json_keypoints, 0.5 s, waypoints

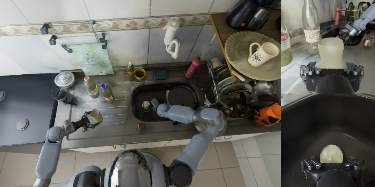R 542 -110 12, 47 39 -79, 65 -76 0, 93. L 402 267 207, 46 -78 -42, -86 -51 0, 97. Camera 70 -37 1266, 43 -2 -90, -7 -100 -1
{"right": {"points": [485.7, -156.9, 106.6, 504.9, -66.4, 11.5, 578.3, -152.7, 11.7]}, "left": {"points": [346.0, 360.2, 257.3, 351.2, 236.6, 206.7, 452.0, 296.7, 206.6]}}

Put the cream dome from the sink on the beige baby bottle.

{"right": {"points": [485.7, -157.0, 106.6, 516.4, -79.9, 11.6, 566.8, -139.1, 11.6]}, "left": {"points": [346.0, 360.2, 257.1, 371.7, 248.8, 206.7, 431.5, 284.3, 206.6]}}
